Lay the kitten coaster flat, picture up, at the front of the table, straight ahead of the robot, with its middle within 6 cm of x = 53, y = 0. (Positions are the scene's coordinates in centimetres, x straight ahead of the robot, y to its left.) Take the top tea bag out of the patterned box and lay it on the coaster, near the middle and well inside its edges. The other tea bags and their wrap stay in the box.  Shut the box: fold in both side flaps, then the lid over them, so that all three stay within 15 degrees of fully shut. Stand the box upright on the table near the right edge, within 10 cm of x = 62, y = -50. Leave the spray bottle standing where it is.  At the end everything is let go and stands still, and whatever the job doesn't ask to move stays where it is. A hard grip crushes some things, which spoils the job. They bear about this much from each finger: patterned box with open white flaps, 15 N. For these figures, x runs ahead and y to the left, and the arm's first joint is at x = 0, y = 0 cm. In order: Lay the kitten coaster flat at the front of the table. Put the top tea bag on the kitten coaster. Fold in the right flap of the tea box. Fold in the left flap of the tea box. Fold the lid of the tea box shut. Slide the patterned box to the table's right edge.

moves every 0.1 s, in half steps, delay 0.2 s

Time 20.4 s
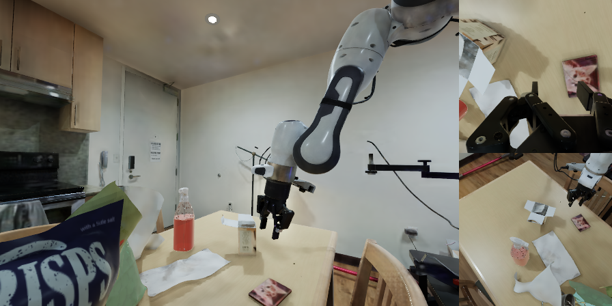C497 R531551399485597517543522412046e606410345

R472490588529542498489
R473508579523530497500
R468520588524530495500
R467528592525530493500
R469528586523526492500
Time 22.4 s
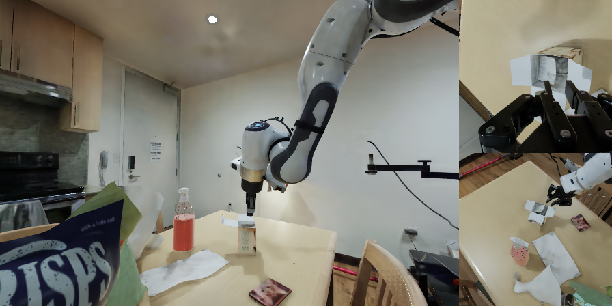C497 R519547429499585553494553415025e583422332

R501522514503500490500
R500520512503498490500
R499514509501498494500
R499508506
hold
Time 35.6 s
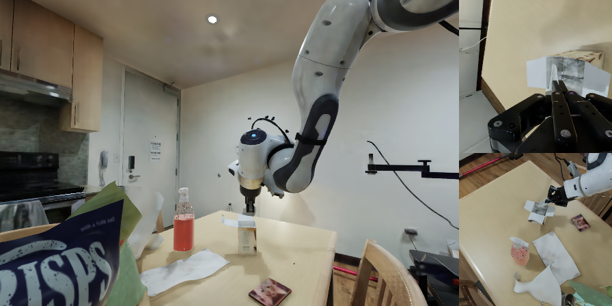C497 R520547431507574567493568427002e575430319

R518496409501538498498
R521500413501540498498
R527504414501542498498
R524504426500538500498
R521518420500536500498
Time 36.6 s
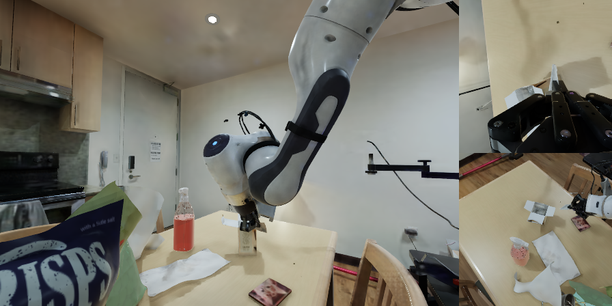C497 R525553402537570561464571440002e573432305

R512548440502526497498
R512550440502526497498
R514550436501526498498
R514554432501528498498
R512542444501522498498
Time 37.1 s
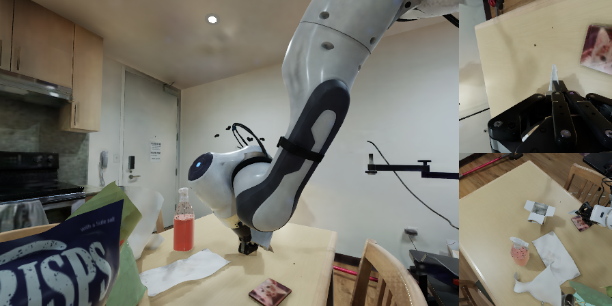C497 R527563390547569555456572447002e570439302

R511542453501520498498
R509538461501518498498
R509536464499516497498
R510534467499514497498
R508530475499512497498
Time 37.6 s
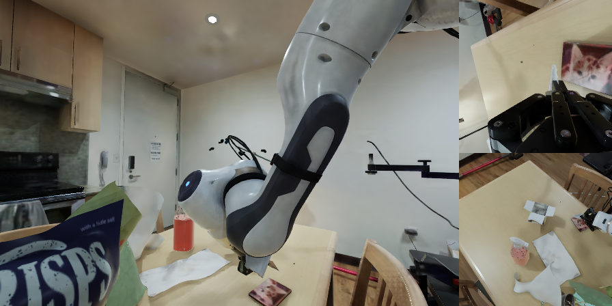C497 R528570383552568551451573453002e568444301

R508528482498510499498
R506526485497508498498
R507524488497506498498
R507520488496506500498
R507518488496506500498
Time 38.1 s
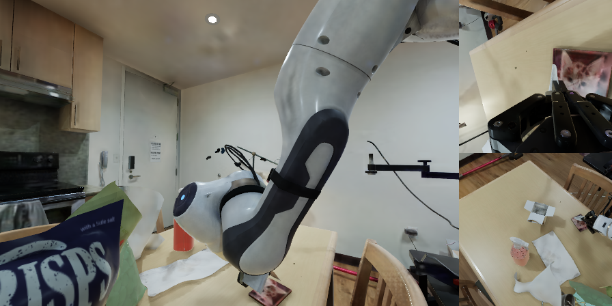C497 R528575381554567551450574455002e567448300

R505518487496506500498
R505516487496506500498
R505514487496506500498
R505510487496506500498
R507508488496506500498
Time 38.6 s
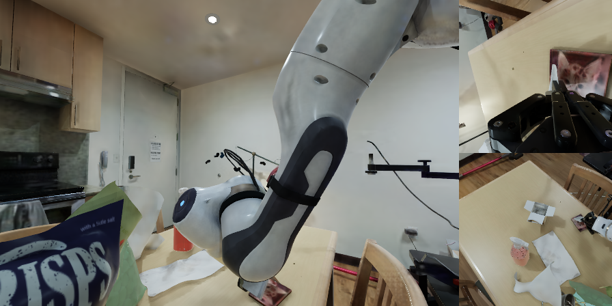C497 R528577381554567551451574455002e566450300

R507506488497506501498
R506504490497506501498
R504502493
R503500495
hold
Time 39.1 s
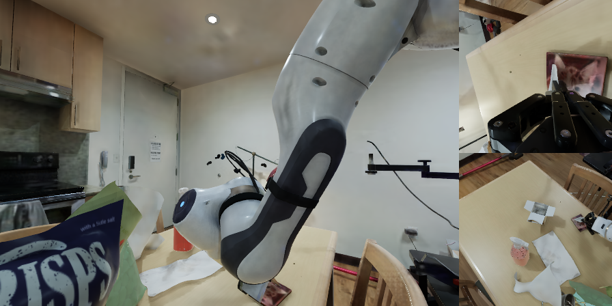C497 R529578380555568548449573455002e566450300

hold
hold
hold
R500498500498498499526
R500498500498498499526
R500498500498498499523
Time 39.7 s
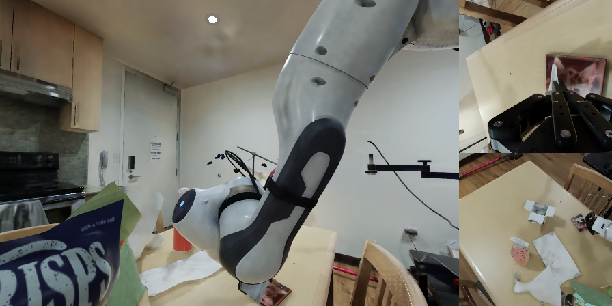C497 R529578379555568548448573455004e566450300

R500498500498498499514
R500498500500498500505
hold
hold
hold
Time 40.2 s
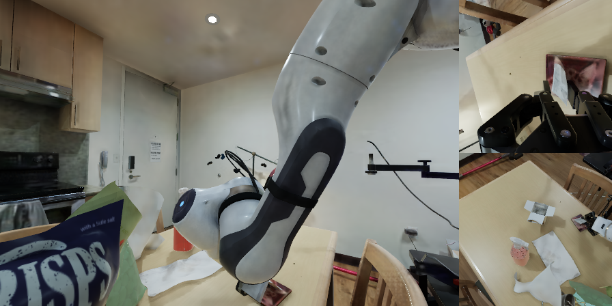C497 R529578379555568548449573455027e566450300

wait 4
R497500498
R491502495
R482506487
R473508479
R468488475496506507500
R470470476493510512500
R480446495486516524472
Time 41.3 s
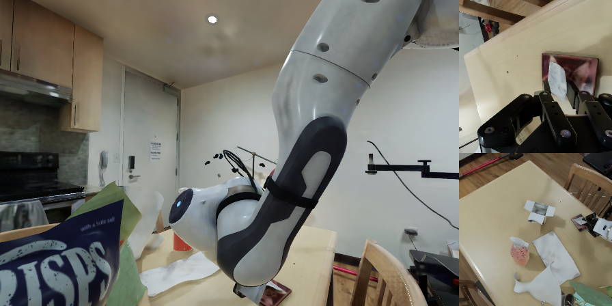C497 R526578377554569548449572454027e566449300

R490426513481520533472
R503420539476524542476
R516424556471524546485
R525432565467524548495
R527436564467524548500
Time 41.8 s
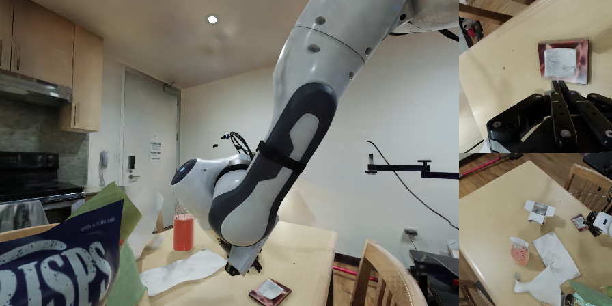C497 R521568381544581538433558454000e570439305

R525440561469522549500
R520440553469522549500
R516440548471522550500
R513440549471520550500
R511438553471520550500
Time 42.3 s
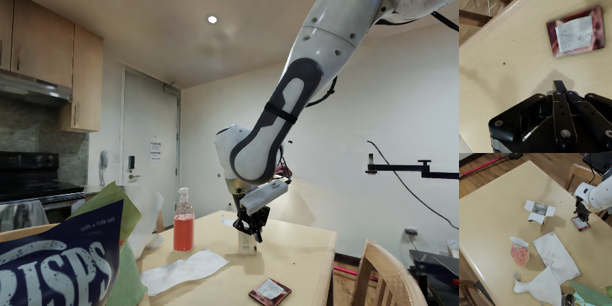C497 R524557396523596518414529458000e580424320

R511438557471520550500
R511448564473520551500
R511460569475520550500
R511480576476522549500
R511498580477522547500
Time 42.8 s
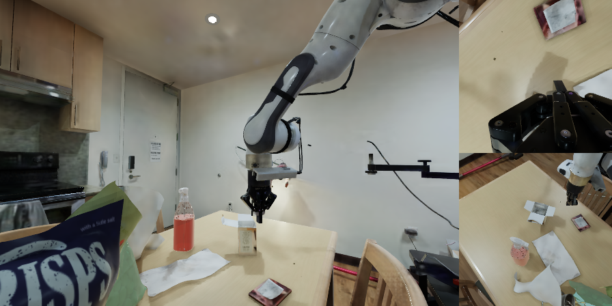C497 R526548409495600499406495468000e592416335

R508508586477522547500
R503514594477520547500
R500518599477520547500
R499524601476520546500
R496526602474520545500
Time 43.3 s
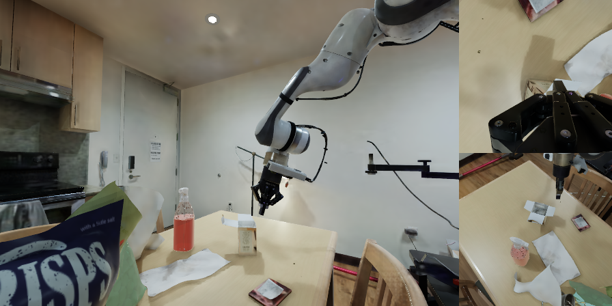C497 R530547423465593487408463484000e600417350

R495528604474520545500
R494526605475522548500
R495528608475522548500
R497528609475522548500
R497530609476520546500
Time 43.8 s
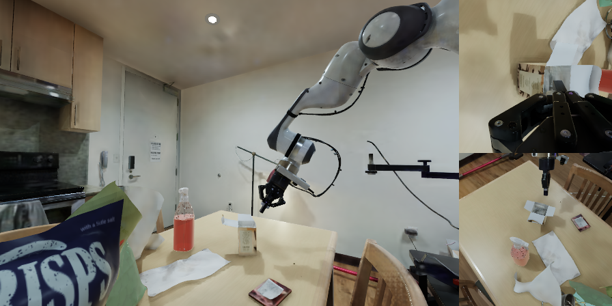C497 R532550440439577480422438503000e607426366

R495544596480518539500
R492554581484514532500
R490550557488510521500
R487552539493506512500
R486548529496504507500
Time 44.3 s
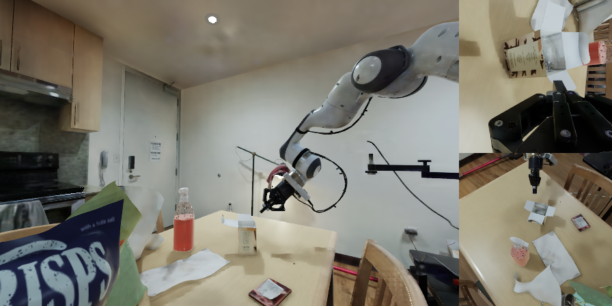C497 R534556454422559479438424518000e613440378

R487544522497502505500
R492540521497502505500
R496536519
R500530516
R501526514
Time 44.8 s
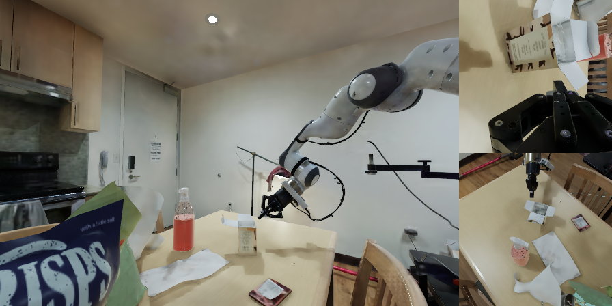C497 R532562457421558479439423518000e613448382

R501526514
R501526514
R502526513
R502522513
R503516511
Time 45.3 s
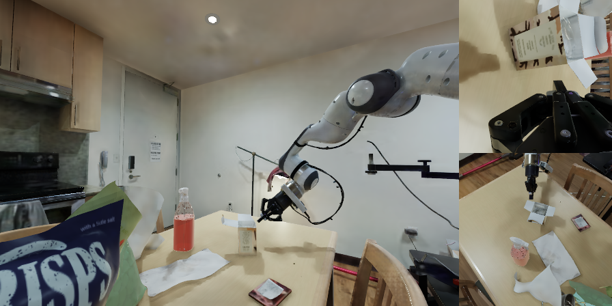C497 R532566457421558479439423518000e612452383

R503510511
R504508509
R504508509
R503508506
R503508506
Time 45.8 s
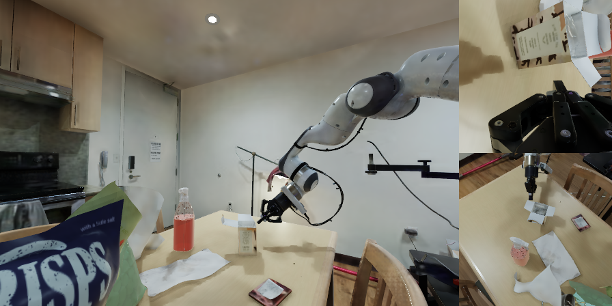C497 R532567458421557479439423518000e612454383

R501506505
R501504503
hold
hold
hold
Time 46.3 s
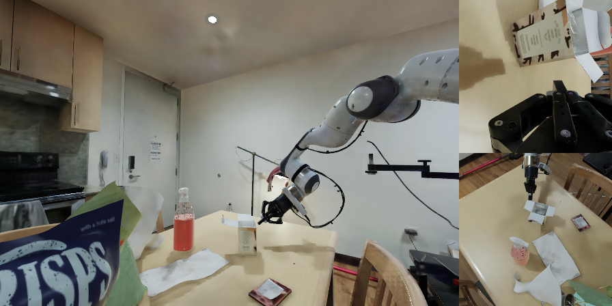C497 R532568459420556479441422520000e613455384

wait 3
R496498500
R489498498
R475496499
R463494499
R455496502
R450498503
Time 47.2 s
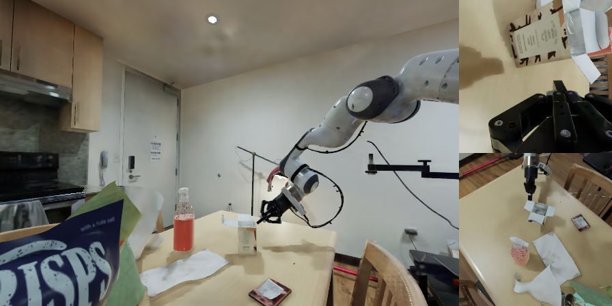C497 R530567459419555479442421519000e613456384

R458502505
R465506508499504495500
R479508509499506495500
R490510510499506495500
R494510510499506495500
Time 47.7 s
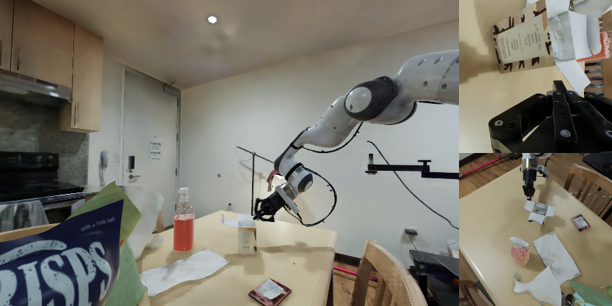C497 R523565458419554478442421518000e610457383

R496510511499506495500
R496500507499506495500
R496488502499506495500
R496474491499504495500
R496458479499504495500
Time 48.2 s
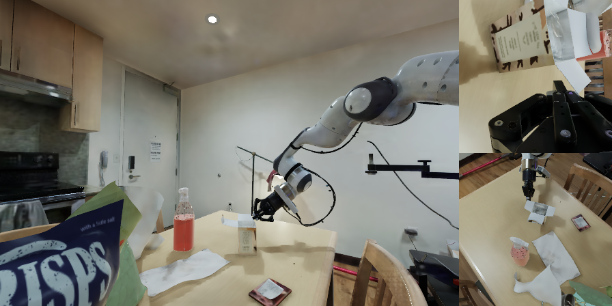C497 R522565458419554478442421519000e610456383

R495442472499504495500
R495430465499504495500
R492438449499504495500
R491452437499504495500
R495482425500504493500
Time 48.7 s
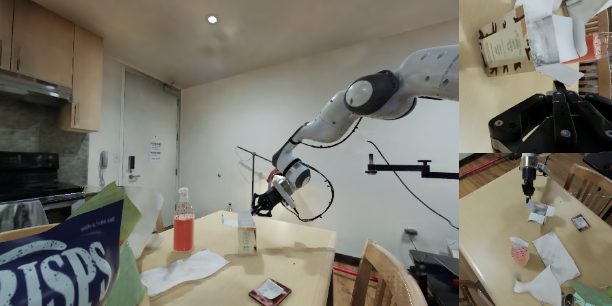C497 R519557457418554478443420519000e609451381

R499502423500502493500
R504514429501502494500
R510516439
R513514450
R514508460
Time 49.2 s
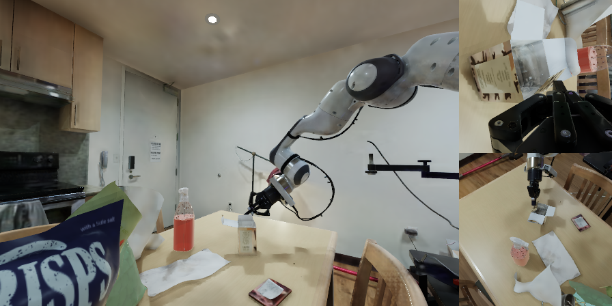C497 R516557447419554478442421521000e608444378

R513504466
R511502469
R511500474
R510502478
R511506481
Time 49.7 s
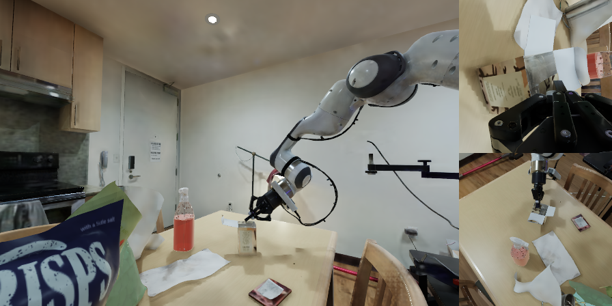C497 R516560442419554478442421521000e608443378

R512506484
R512506484
R512506484
R512506484
R512506484503500495500
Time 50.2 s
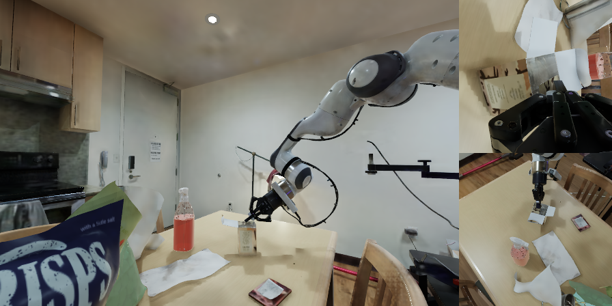C497 R516560442419554479442421521000e608443377

R512506484
R511506485
R508506491
R504506493
R502506497
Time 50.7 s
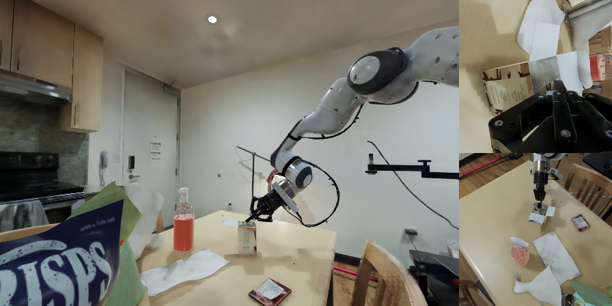C497 R518560440419556480441422520000e608441377

R502504501
R501504503
R501504503
R500482504
R501460503
R498442496503500490500
R496424491507500481500
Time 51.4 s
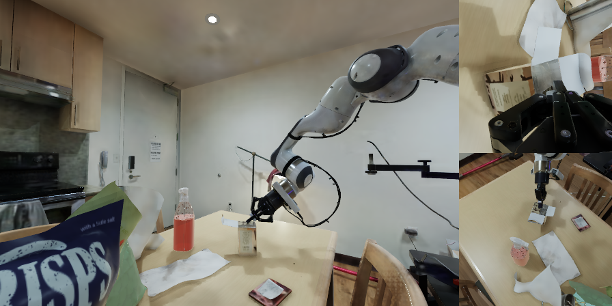C497 R518560439420556480440422520000e607439375

R493428480512500468500
R491440467513502457500
R492454458516502449500
R494464455517504447500
R496470459517504447500
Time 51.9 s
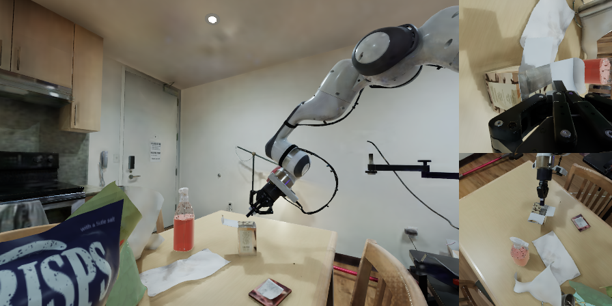C497 R517553436432571485427433514000e604430367

R499472462517506450500
R499472465517506450500
R498474467517506450500
R496478467521508452500
R495482469525508457500
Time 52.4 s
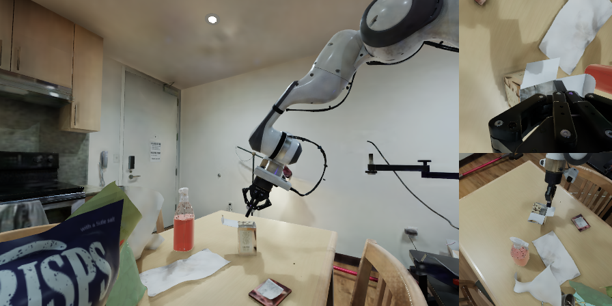C497 R517551427459591496409459507000e595422351

R495490469534508462500
R496496467540508468500
R496502467545508471500
R496506467547506472500
R494510471547506472500
